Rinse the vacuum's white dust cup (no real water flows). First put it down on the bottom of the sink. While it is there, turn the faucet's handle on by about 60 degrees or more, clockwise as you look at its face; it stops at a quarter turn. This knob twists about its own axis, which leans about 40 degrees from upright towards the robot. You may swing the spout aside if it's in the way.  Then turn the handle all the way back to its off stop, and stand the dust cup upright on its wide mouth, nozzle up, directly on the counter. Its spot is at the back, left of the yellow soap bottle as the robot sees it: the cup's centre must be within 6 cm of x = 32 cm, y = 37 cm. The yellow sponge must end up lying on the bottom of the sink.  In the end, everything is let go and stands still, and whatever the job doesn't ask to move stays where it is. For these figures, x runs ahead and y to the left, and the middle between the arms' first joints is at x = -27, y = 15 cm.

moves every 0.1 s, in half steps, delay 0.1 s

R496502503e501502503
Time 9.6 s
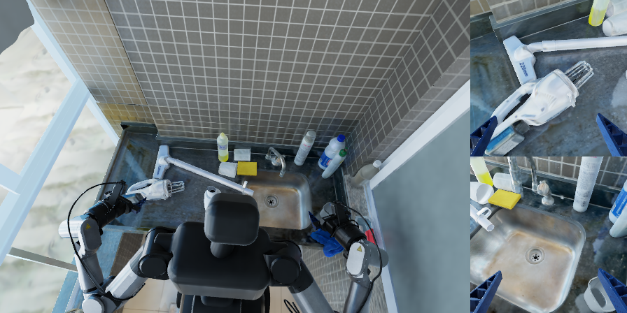C559 R597764343473558577595500533101e589743234 L394764361535558573589504455101e388756259

R486510511500494500500e506510510
R470520521501484498500e514522522
R452526530502478496500e519532534
R437530538502472496500e524538543
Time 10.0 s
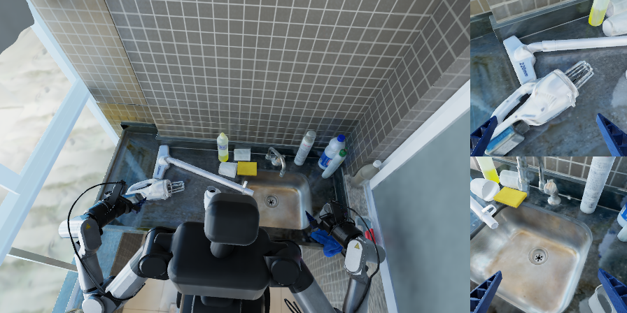C559 R593767345469558575592499539101e591746237 L394764361535558573589504455101e388756259

R421534544503464493500e528542556
R409534549505460489500e529544568
R398532550506456487500e531544577
R391528547508450484500e531540588
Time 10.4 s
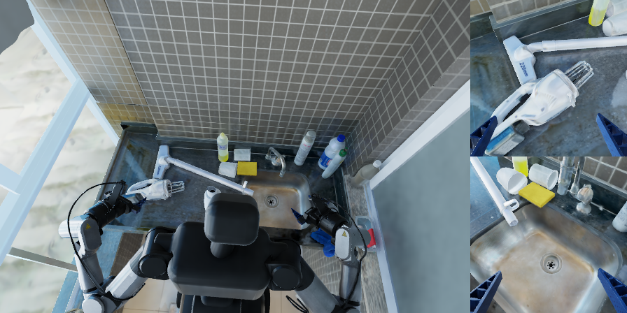C559 R575775355453560565576491564101e597755251 L394764361535558573589504455101e388756259

R388526543510448478500e529534596
R390522540511446472500e526526602
R395518533513444469500e524518607
R404514529517446466500e519508607
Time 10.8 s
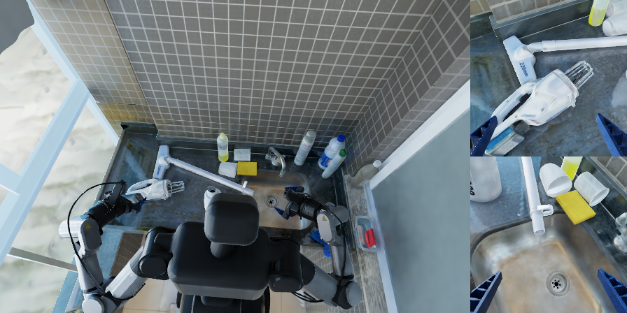C559 R556781362444565551548476584101e602760267 L394764361535558573589504455101e388756259

R415514523517448464500e515498603
R426512520519450460500e511490601
R442508519520454459500e509482596
R454506518519458460500e505474589
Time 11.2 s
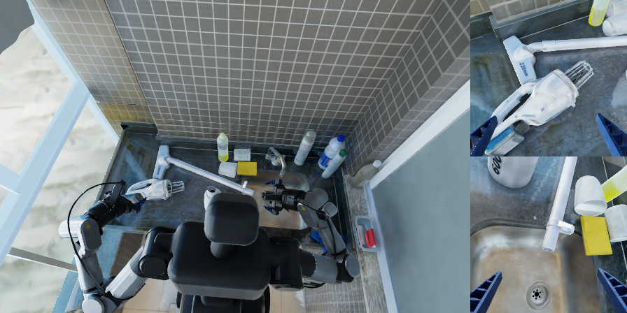C559 R540785367447575539506457590101e605759288 L394764361535558573589504455101e388756259

R467504517519462460500e504470580
R478502518518466462500e502468570
R485498517518472467500e501468558
R492498516517478470500e500472547
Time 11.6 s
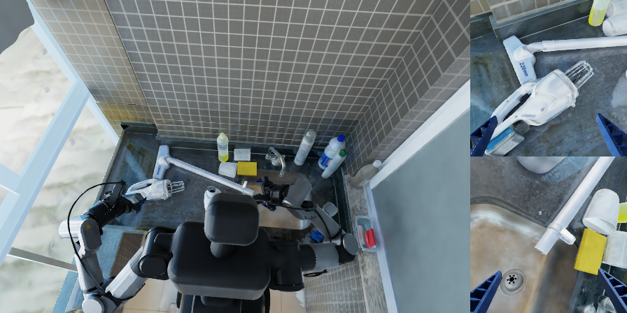C559 R534786370459583538471449581101e606754303 L394764361535558573589504455101e388756259

R498498513512482475500e498476537
R499496511509486482500e499480526
R499496506507492490500e499488515
Re500496504
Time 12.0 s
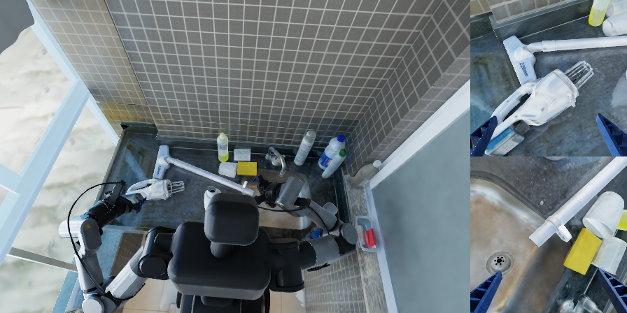C559 R534786373468586541453449572101e605749310 L394764361535558573589504455101e388756259

hold
hold
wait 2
R502500505500502500500e498500504
R501502516497506501500e495502511
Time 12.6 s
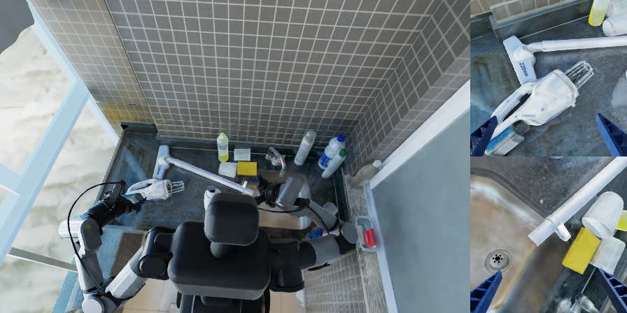C559 R534786373469586541453448572101e605749310 L394764361535558573589504455101e388756259

R502506532496510505500e489506519
R501508547492514507500e482510527
R501512558491518509500e476510535
R497516565488520510500e471510541
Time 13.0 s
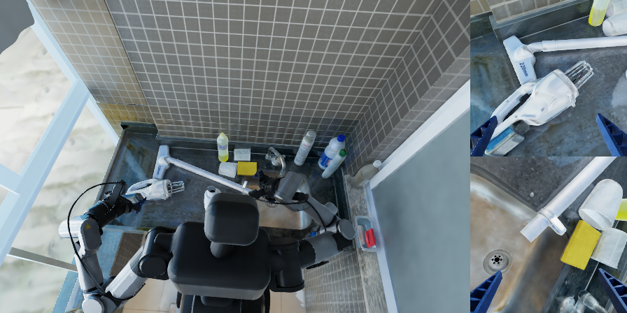C559 R535787380469586540461450577101e603750315 L394764361535558573589504455101e388756259

R495522569487522509500e463508549
R494524573485524508500e459506553
R492528572484524506500e452502557
R488532570482524505500e449498560
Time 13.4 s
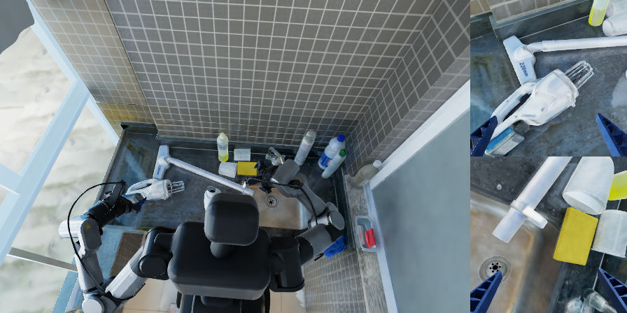C559 R534792394471589536477457587101e595752324 L394764361535558573589504455101e388756259

R485534564481522502500e445492558
R485534557483522498500e442488556
R486532551484522497500e441484553
R487530545483520494500e441480549
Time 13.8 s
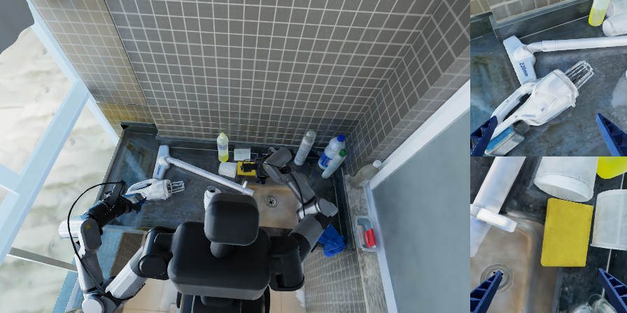C559 R532800407476593529493469595101e584750335 L394764361535558573589504455101e388756259

R490524539486518493500e440478546
R492518534488516492500e444478537
R496516527489516490500e448478533
R498512521492514489500e454478526
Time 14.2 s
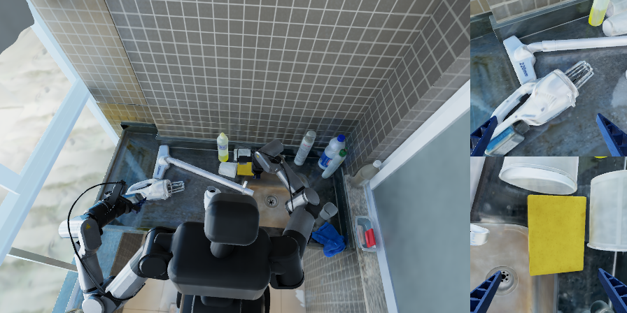C559 R530805416486597521506480598101e572746344 L394764361535558573589504455101e388756259

R499506515494510490500e464482520
R501504512496508494500e473486514
R499502506499506497500e486492506
Re494498504
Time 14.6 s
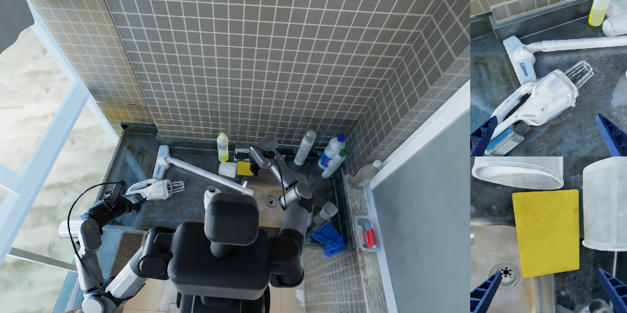C559 R531806418492598519511482598101e566743348 L394764361535558573589504455101e388756259

hold
hold
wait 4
R498508504
R496518505
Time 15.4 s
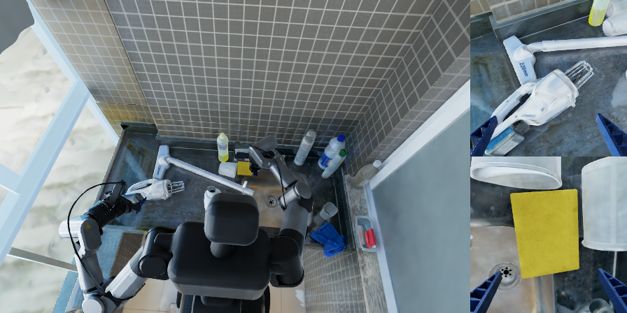C559 R530807418492598519511482598101e566743348 L394764361535558573589504455101e388756259

R496524503
R497526501497502501500e500488504
R497524501e500484504
R506520505
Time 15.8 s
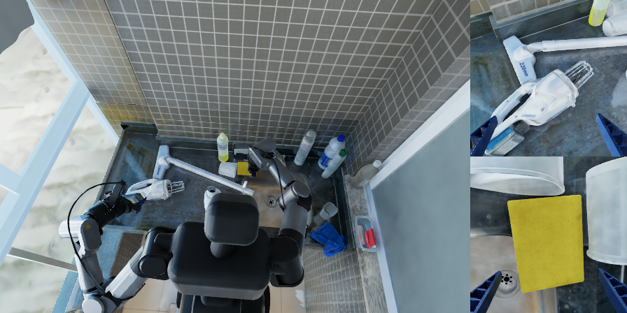C559 R529811419490598518513483598101e564743348 L394764361535558573589504455101e388756259

R498522504
R495524502499502502500
R497524501
R499522502e496494503
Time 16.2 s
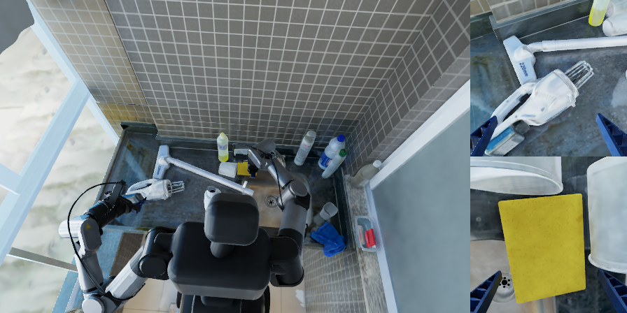C559 R529815420490598519514483598101e563743349 L394764361535558573589504455101e388756259

R499518502e496490503
R505514504
R501514503
R497514501
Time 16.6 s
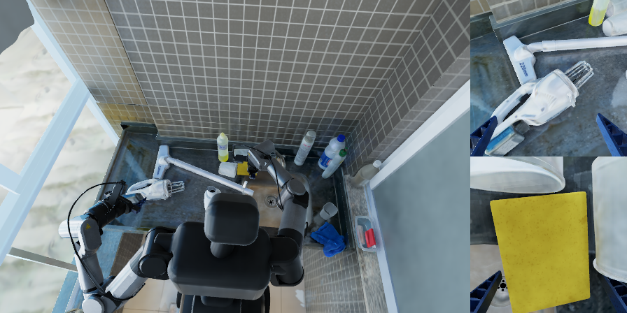C559 R528819421491598519514483598101e561742349 L394764361535558573589504455101e388756259

R500510500500500500469
R501506498500500500469
R501502498500500500482
R501500498500500500495
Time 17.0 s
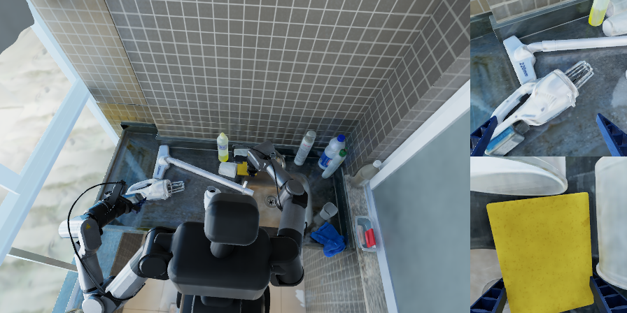C559 R528820421490598519514483597075e561743349 L394764361535558573589504455101e388756259

R503500499500500500495
R503502499500498500495
R508456484500498500505
R513412469
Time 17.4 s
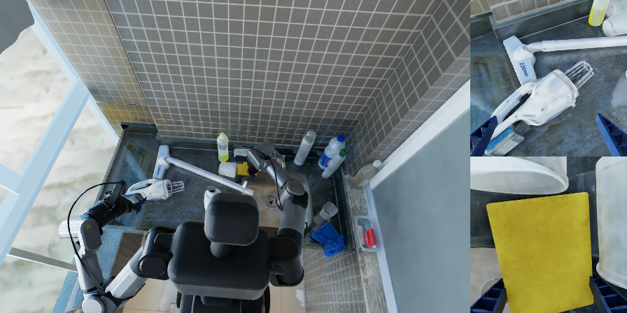C559 R528819420490598518514483598075e563742349 L394764361535558573589504455101e388756259

R517398457
R515404443504498500500e587438478
R517420424507496499500e594434466
R525432412510492498500
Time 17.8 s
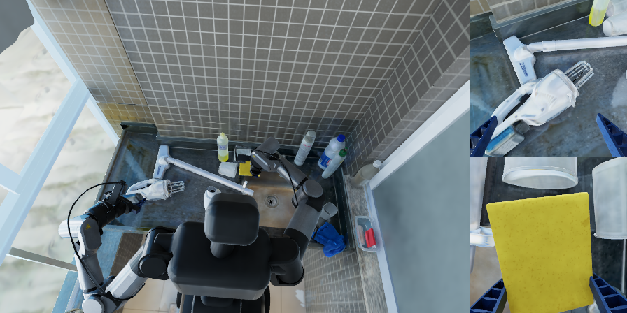C559 R531800409490597520515482597075e578734345 L394764361535558573589504455101e388756259

R520440405509492500500
R520440405509494500500
R518438404509494500500e564428442
R520438405509496500500e557418439
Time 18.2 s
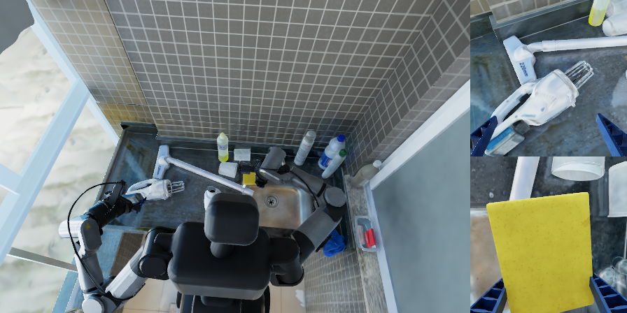C559 R535786387488596526511475596075e596722333 L394764361535558573589504455101e388756259

R522436409510496498500
R519436407510494498500
R510460447507496499500
R504486487
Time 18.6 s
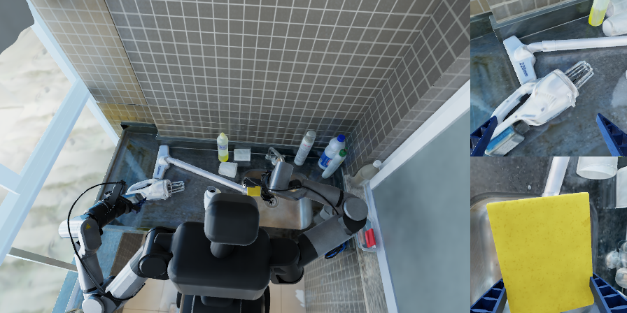C559 R539776371488594531509470595075e604712322 L394764361535558573589504455101e388756259

hold
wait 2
R509520495492500503500e504506495
R531572482475506510500e515518478
R565630463459516516500e526528459
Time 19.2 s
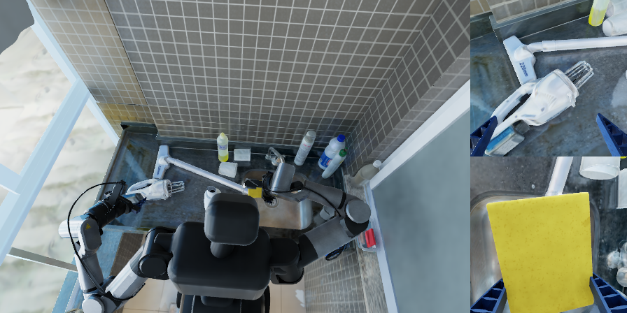C559 R540778370486595527509474596075e606712319 L394764361535558573589504455101e388756259

R594658443455524516500e530532448
R602648436461526512500e527526449
R576600448474520507500e517514464
R535544473489510504500e508504484
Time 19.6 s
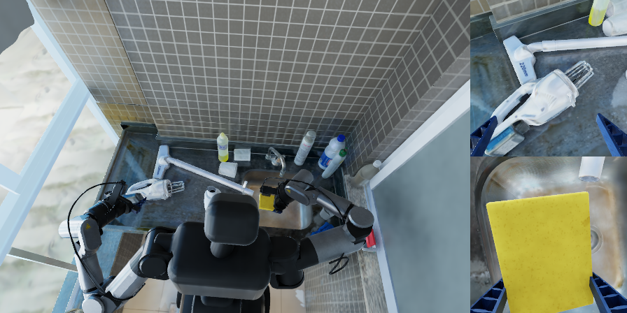C559 R558807360477597503525503597075e611716311 L394764361535558573589504455101e388756259

R508510493
hold
hold
hold
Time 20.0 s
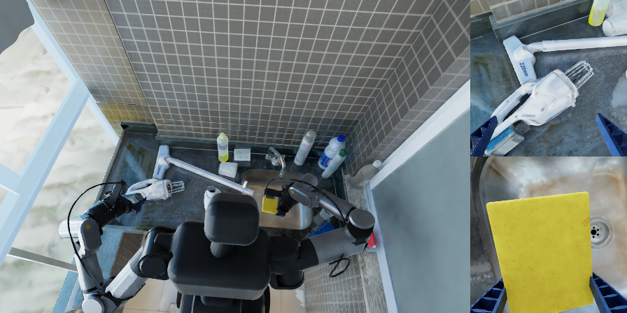C559 R559808359477597502526504597075e611718310 L394764361535558573589504455101e388756259

R503508504e498504504
R508530520503500499500e497516512
R515558538504500500500e491530522
R526584546505500498500e488544530
R538606550507498495500e484554532
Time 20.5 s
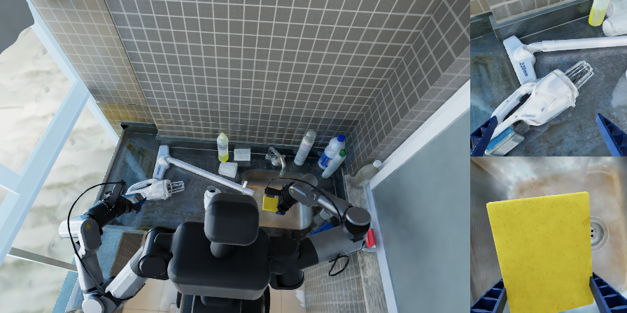C559 R561816365477597505525501597075e610721312 L394764361535558573589504455101e388756259

R548624543508496493500e480562532
R556632532508492488500e476564531
R562630519506488483500e473564527
R558618508506486483500e472560522
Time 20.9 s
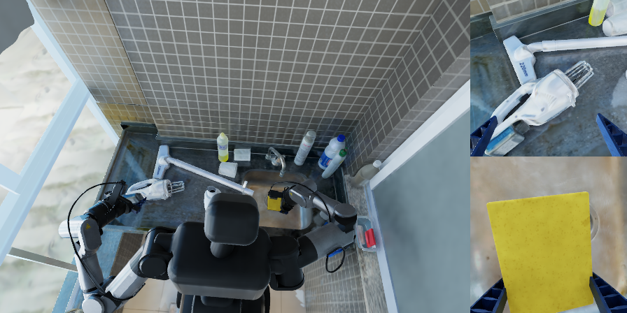C559 R572841374483598512520492598075e606733319 L394764361535558573589504455101e388756259

R550598502505486485500e474552516
R540574495503488486500e480540510
R524544496502492492500e486524506
R508520497e495510502
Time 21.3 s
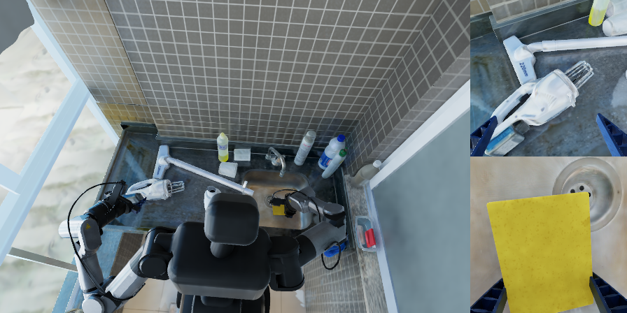C559 R582860375492599514509486599075e602743322 L394764361535558573589504455101e388756259

R503506499
R497500501
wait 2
R497506501
R497512501
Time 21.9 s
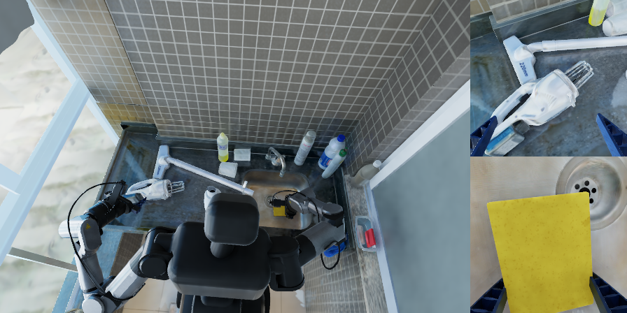C559 R582861375493599514508486599075e601744322 L394764361535558573589504455101e388756259

R497516501
R497518501
R498510499500502500519
R501504498500502500519
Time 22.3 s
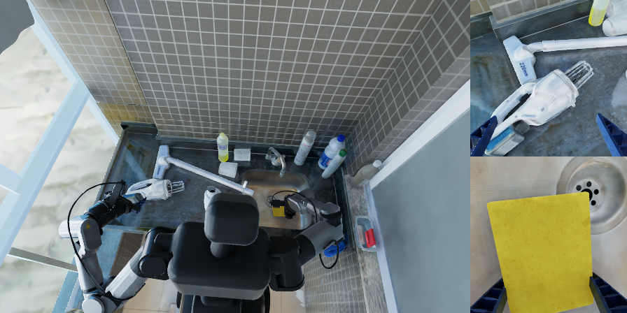C559 R581863375493599514509486599079e600746323 L394764361535558573589504455101e388756259

R500502500501500498512
hold
hold
hold
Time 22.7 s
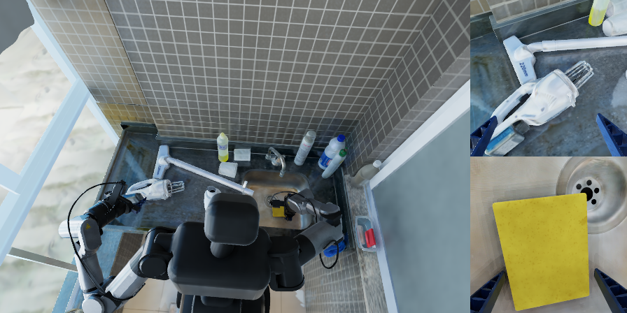C559 R582864375493599515510486599093e600746323 L394764361535558573589504455101e388756259

hold
R499454497
R498408495
R502386496507494499473
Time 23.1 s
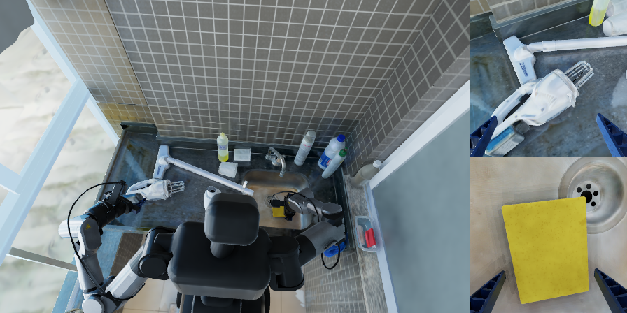C559 R581855374493599514510487599093e603740320 L394764361535558573589504455101e388756259

R498386495513492500472
R497386492515490501484
R497386492516490499500
R500386496521488499500
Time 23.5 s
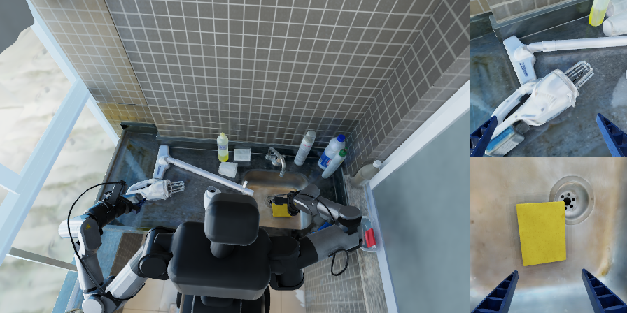C559 R580832372492597523503477597067e611723310 L394764361535558573589504455101e388756259

R499386497525486499500
R500386500525486499500
R497386501525486499500
R493388514525488499500
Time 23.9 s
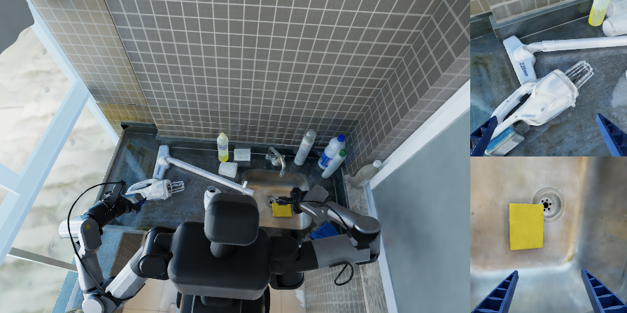C559 R580812371489592537494463593067e614711299 L394764361535558573589504455101e388756259

R485390526525486499500
R477398547527484500500
R473406560527486500500
R469410567527486500500
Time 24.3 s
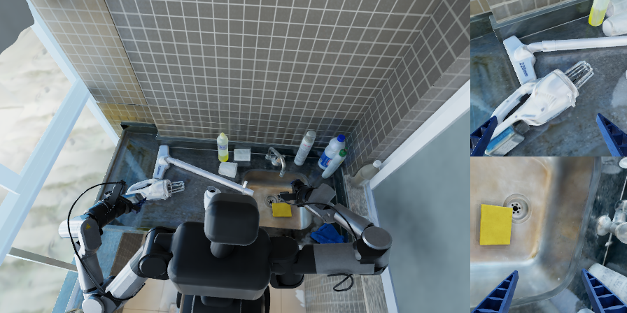C559 R576789379484583553483445582067e613703289 L394764361535558573589504455101e388756259

R469410569528486498500
R482446542516492499500
R493482514506496501500
hold
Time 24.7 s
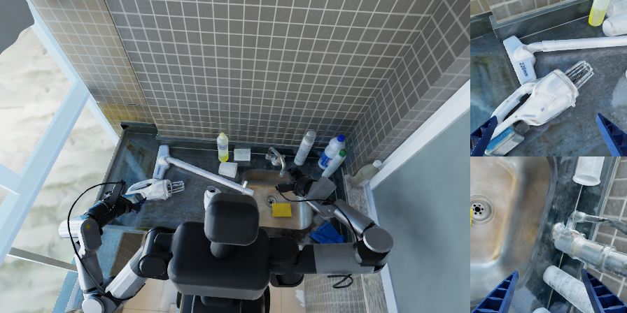C559 R571777388480576561478435573067e613702290 L394764361535558573589504455101e388756259

R504500500
R504500500
hold
hold
